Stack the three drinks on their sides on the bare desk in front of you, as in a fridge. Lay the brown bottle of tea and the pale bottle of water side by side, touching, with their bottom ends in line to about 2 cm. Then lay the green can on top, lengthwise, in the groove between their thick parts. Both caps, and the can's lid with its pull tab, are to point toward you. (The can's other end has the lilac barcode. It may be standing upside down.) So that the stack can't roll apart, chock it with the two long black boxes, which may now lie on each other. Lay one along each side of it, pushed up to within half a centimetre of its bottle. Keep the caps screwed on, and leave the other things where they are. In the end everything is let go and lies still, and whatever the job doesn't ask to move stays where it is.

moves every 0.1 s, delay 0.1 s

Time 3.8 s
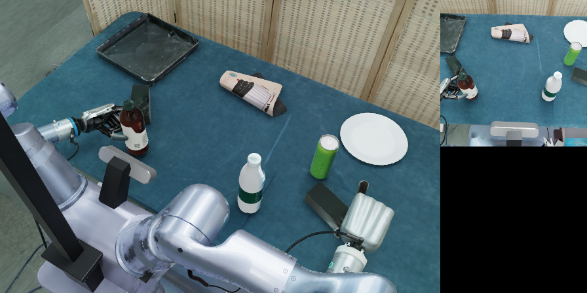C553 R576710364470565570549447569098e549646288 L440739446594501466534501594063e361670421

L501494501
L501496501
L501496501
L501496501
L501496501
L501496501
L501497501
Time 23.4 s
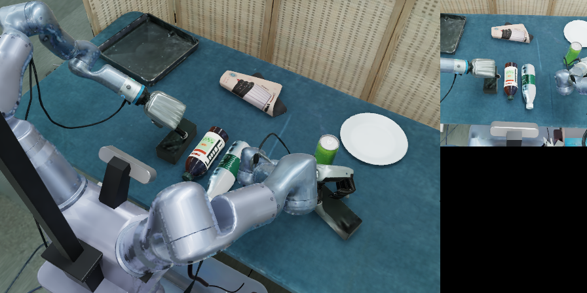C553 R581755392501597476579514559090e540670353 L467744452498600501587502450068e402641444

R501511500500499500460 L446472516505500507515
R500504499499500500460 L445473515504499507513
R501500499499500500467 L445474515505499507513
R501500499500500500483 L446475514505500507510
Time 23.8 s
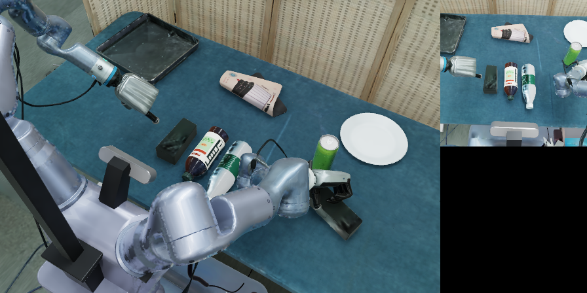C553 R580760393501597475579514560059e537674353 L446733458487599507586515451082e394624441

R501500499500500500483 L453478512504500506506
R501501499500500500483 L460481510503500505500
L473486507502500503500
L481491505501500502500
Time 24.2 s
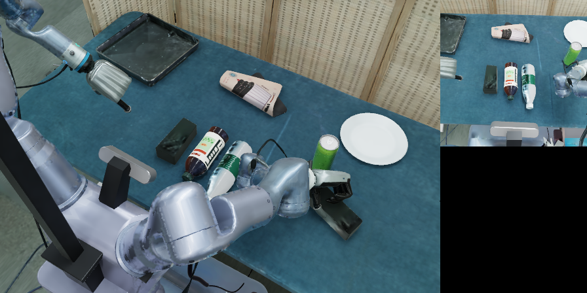C553 R580760392501597475579514560059e537674353 L428725462479597512584524452087e388615437

L491495502
L497498501
R500494500
R500487500
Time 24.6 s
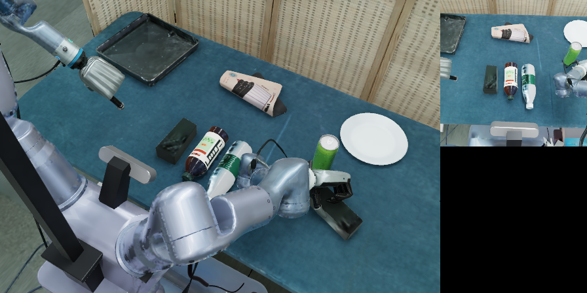C553 R580760392501597475579515560059e538673353 L424723463478597513584526452087e387613436

R501478500
R504470501
R505474501
R504480502
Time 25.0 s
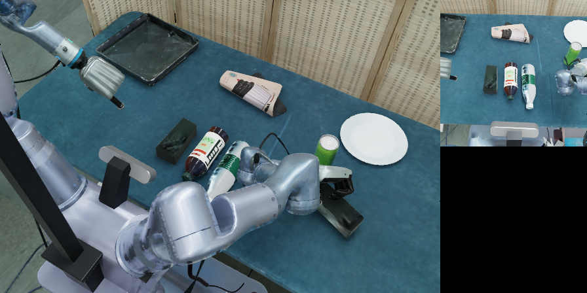C553 R580753392500597475579516560059e541668352 L424723463478597513584526452087e387613436

R502489502
R502493503
R502495502
R502495502
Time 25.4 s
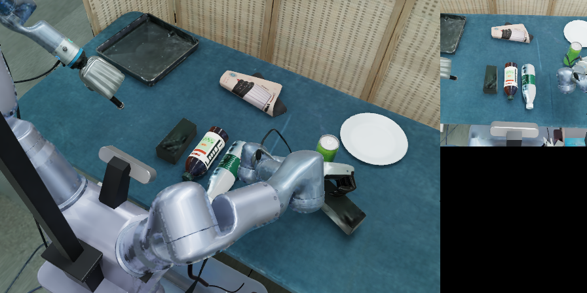C553 R580750392500597475579516560059e543666352 L424723463478597513584525452087e387613436

R502496502
R502496502
R501496502
R501497502
R501499501
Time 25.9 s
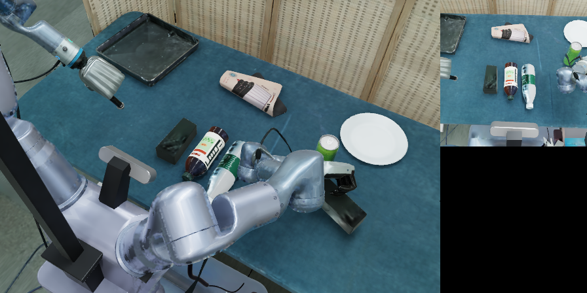C553 R580749392501597475579515559059e543666352 L424723463478597513584525452087e387613436

hold
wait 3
R494498500500494500490
R488497500500488500490
R479494497500479500490
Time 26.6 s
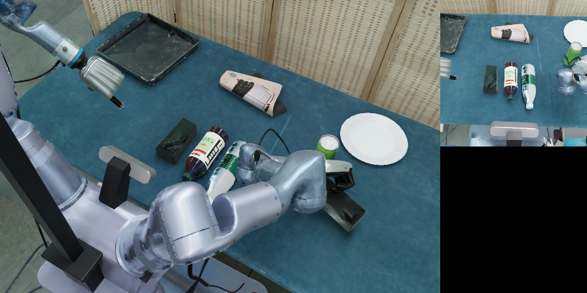C553 R578748393502597476575515565059e544665350 L424723463478597513584525452087e387613436

R474491496500473499490
R471491497499468499490
R470491498499466499490
R469492501500466500490
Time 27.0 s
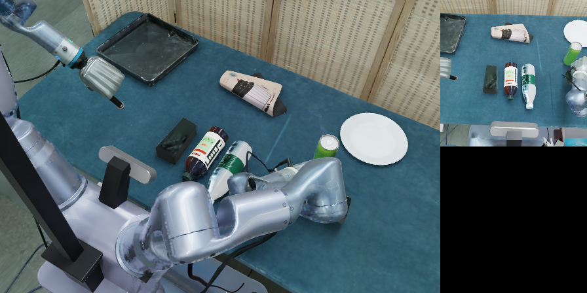C553 R566745393513597479542514590059e550659343 L424723463478597513584525452087e387613436

R469492503500466500490
R471493506500466499490
R472495509499465500490
R474496512499465500490
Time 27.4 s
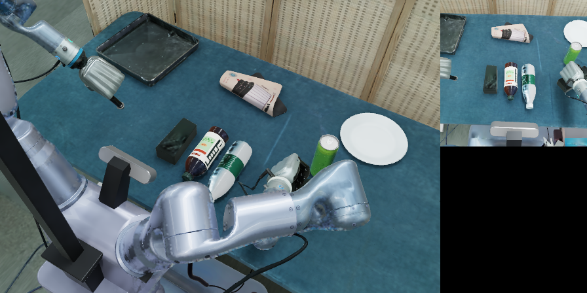C553 R553742395521597488494514599059e554650335 L424723463478597513584525452087e387613436

R477497515499465498490
R479499521500464498490
R480500526500464498490
R484503527500465497490
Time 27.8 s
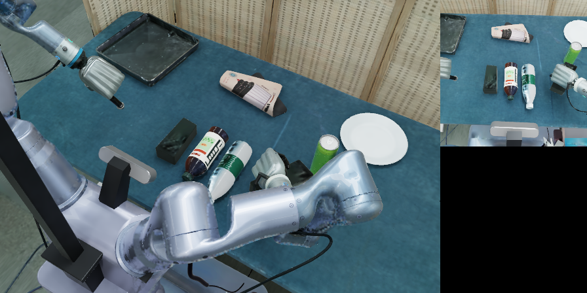C553 R544741403522597499447513584059e555642335 L424723463478597513584525452087e387613436

R483506528500466498490
R484521523501472498490
R486533518502479499490
R489535506500489500490
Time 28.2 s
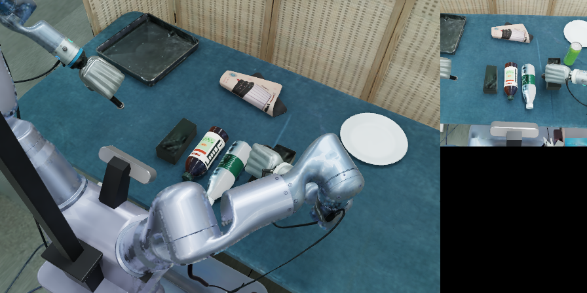C553 R539747414524597509417515554059e551648346 L424723463478597513584525452087e387613436

R493527502500496501490
R498520500
R500515500
R498507500501501501520
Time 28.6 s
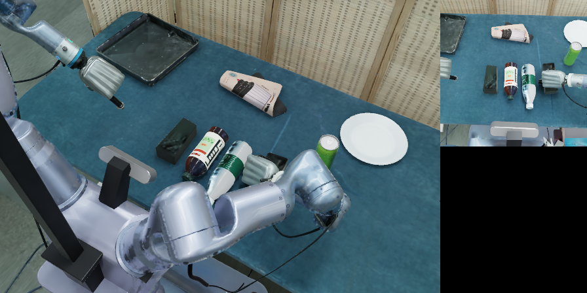C553 R537758415523597510414515548059e547661349 L424723463478597513584525452087e387613436

R499502500501501501520
R500499501500501501509
R501501500499502500505
hold
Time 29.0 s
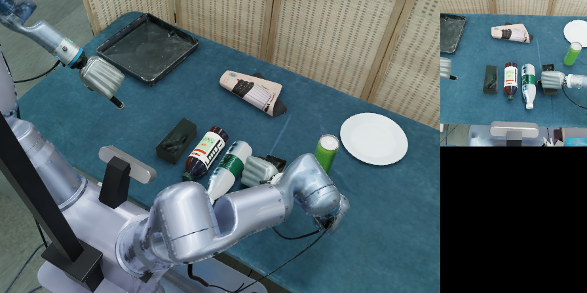C553 R537759415523597511413515548066e546663348 L424723463478597513584525452087e387613436

hold
hold
hold
hold
hold
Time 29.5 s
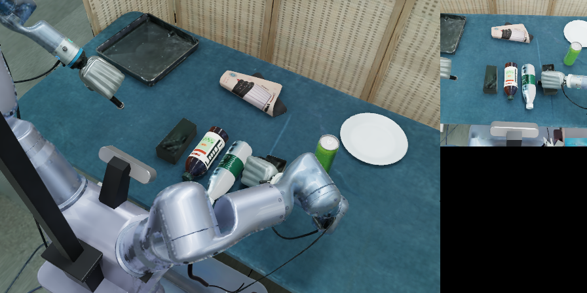C553 R537759415523597511414515549066e546662348 L424723463478597513584525452087e387613436

hold
hold
R500489500
R500479500
R503470501501505503500
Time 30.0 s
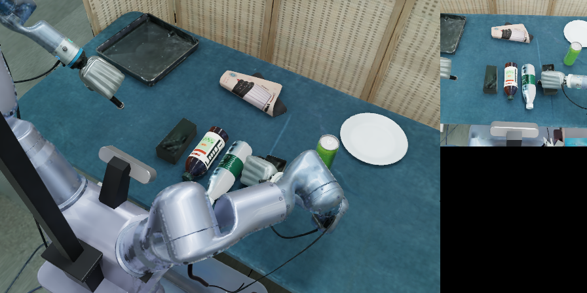C553 R536758414523597510414515549066e547661348 L424723463478597513584525452087e387613436

R504466499500510505500
R506478498499518509500
R508490498499525513500
R509500494499528515500
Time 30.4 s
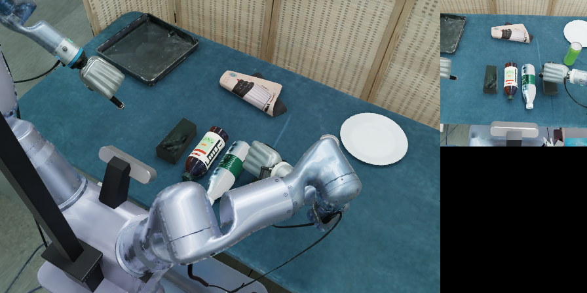C553 R537746415514599507424506565066e551649345 L424723463478597513584525452087e387613436

R510502494499529515500
R509503494498530516500
R509503494498531516500
R509503494499531516505
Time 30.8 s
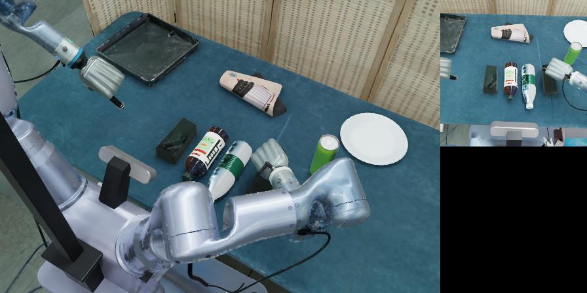C553 R541746413494600504457494590066e554652336 L424723463478597513584525452087e387613436

R507504493499530517505
R507503494499530518500
R507502495499531517500
R507503495499530516500
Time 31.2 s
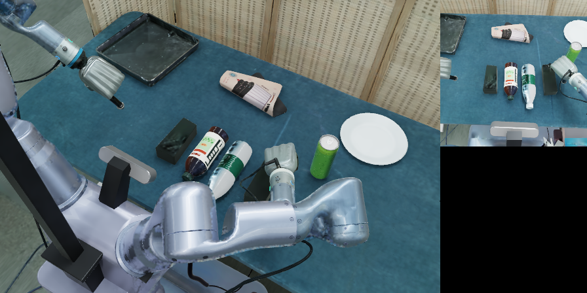C553 R544747411474596509501491600068e554656331 L424723463478597513584525452087e387613436

R507503494499530517500
R507506494499527515500
R506509495499524513500
R503522497499516509500
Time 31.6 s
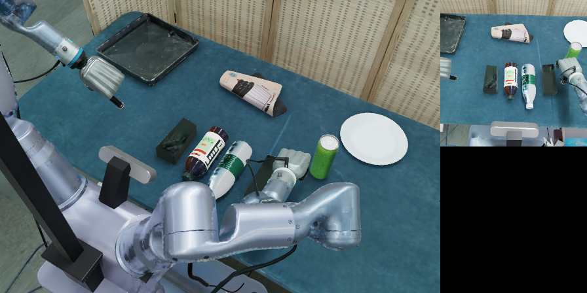C553 R547748409460589522542497591068e553661331 L424723463478597513584525452087e387613436

R501533499500510505500
R494532501499504502500
R488525504
R484513508
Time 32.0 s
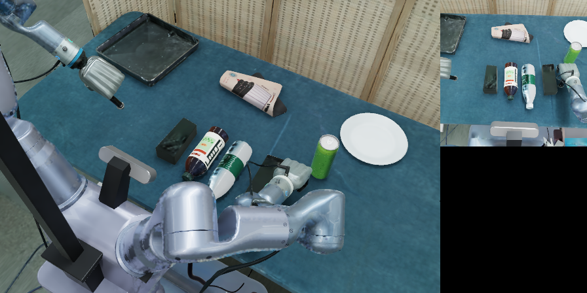C553 R547759409457586527553500585068e549670334 L424723463478597513584525452087e387613436

R482504509
R479501510
R479501511
R479501511
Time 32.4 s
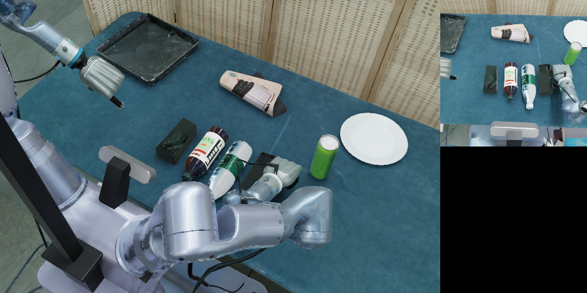C553 R540761413458587526553500585068e545674338 L424723463478597513584525452087e387613436

R480500510
R480500510
R480500511
R478500511
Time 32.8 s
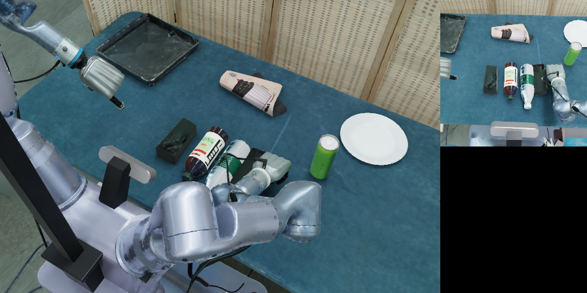C553 R533761417458587526553500585068e541677343 L424723463478597513584525452087e387613436

R479501511
R479501511
R477500511
R479500510
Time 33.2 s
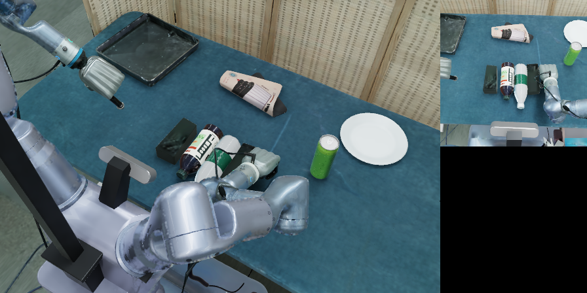C553 R527761421458587526553500585068e537679347 L424723463478597513584525452088e387613436

R482500509
R489501504
R493501502
R494500501
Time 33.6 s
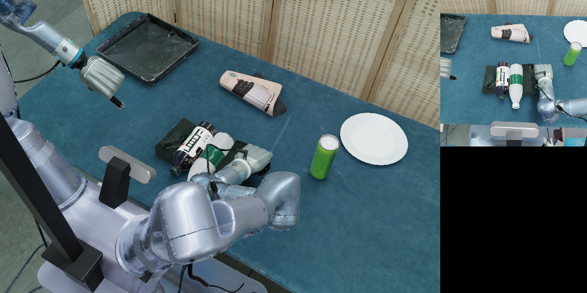C553 R523761423458587526553500585068e534681350 L424723463478597513584525452088e387613436

R494500501
R494500501
R494500501
R494500501
R495501501
R496501501
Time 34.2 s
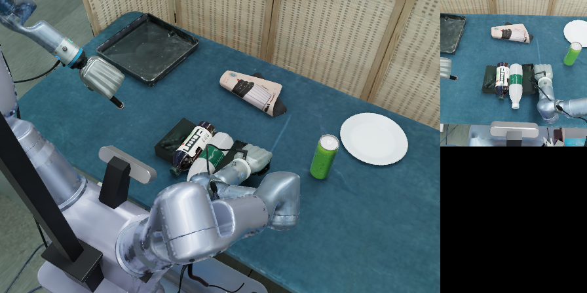C553 R522761423458587526553500585068e533681350 L424723463478597513584525452088e387613436

R497500501
R498500500
hold
hold
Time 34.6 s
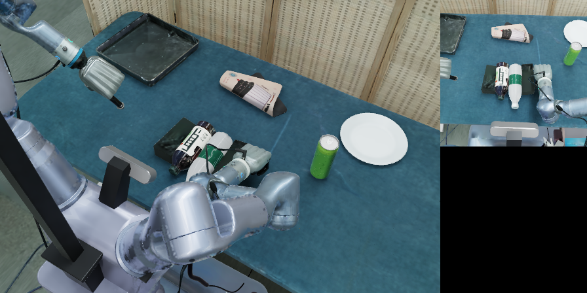C553 R522761423458587526553500585068e534681350 L424723463478597513584525452088e387613436

R504492497
R510483494
R524473486503503501500
R537466478505506502500
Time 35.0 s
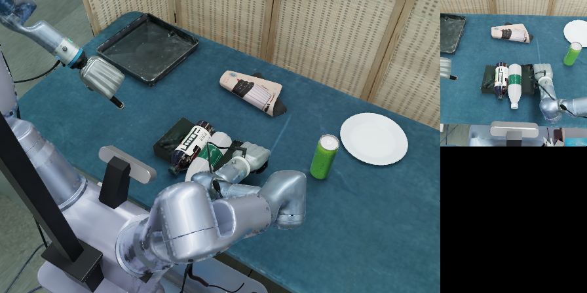C553 R521756422454585526551501586068e538678347 L424723463478597513584525452088e387613436

R548470466510511506500
R550477458515514510500
R554488455517516513515
R554491459519517515515
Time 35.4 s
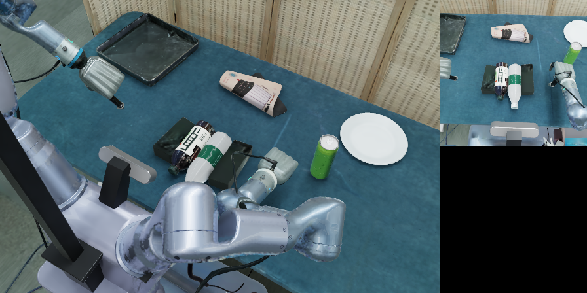C553 R536744410447569549564495577072e548672328 L424723463478597513584525452088e387613436

R560498471519518514514
R563501484520517514510
R565502497520517514506
R566505505519517514500
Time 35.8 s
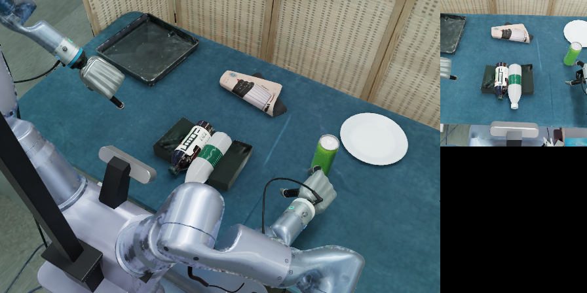C553 R558743403449534579582494556087e548672309 L424723463478597513584525452088e387613436

R558505511517514512500
R551506511513512509500
R535503510510508506500
R525501506506505503500
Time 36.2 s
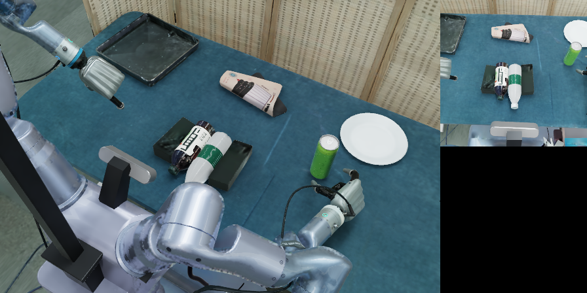C553 R579745408462504592592500538088e545679311 L424723463478597513584525452088e387613436

R514500502502503501500
R509498499
R507498497
R507498496
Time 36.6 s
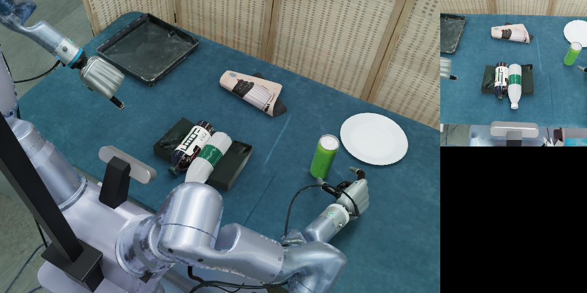C553 R582745410464499593593502536088e544681314 L424723463478597513584525452088e387613436

R507498496
R507498496
R506498497
R504499498
R502500498
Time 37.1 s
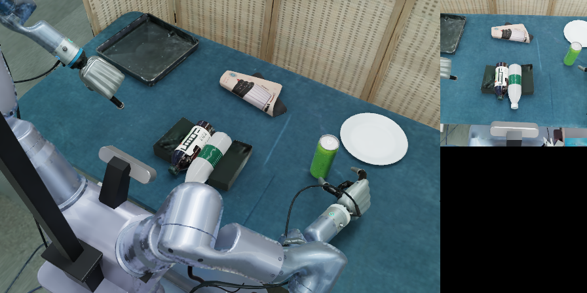C553 R583745409465499594594501535088e544680314 L424723463478597513584525452088e387613436

hold
hold
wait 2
R497502510
R493503520
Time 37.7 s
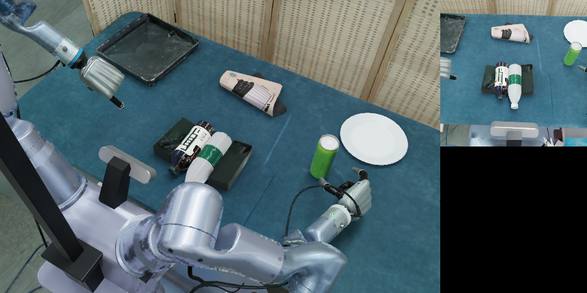C553 R584745409465500594594501535088e543681315 L424723463478597513584525452088e387613436

R487504534501499500500
R485506541
R485505534
R488504524
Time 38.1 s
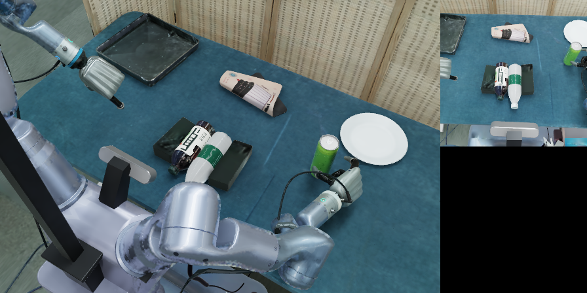C553 R580747421465500594594500535088e541684324 L424723463478597513584525452088e387613436

R496502511500500500460
R498500504500500500460
R499500501500500500471
R499500501500500500486
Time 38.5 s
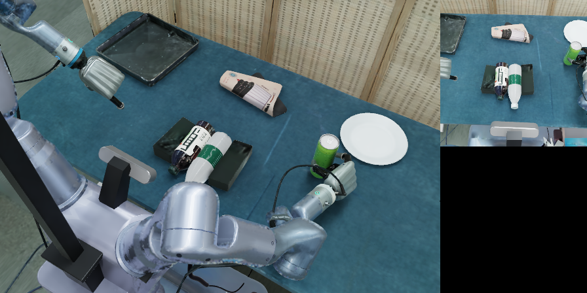C553 R578748425465500594594500535055e539686328 L424723463478597513584525452088e387613436

R499500501500500500486
R499500501500500500486
R499490501
R499480501
R503475500
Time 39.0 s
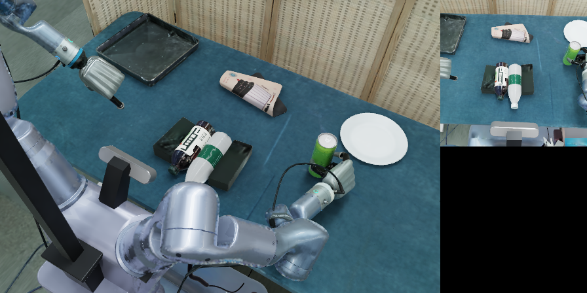C553 R576746426464501593593500536055e540685327 L424723463478597513584525452088e387613436

R507476498
R504486499
R503494500
R502498499
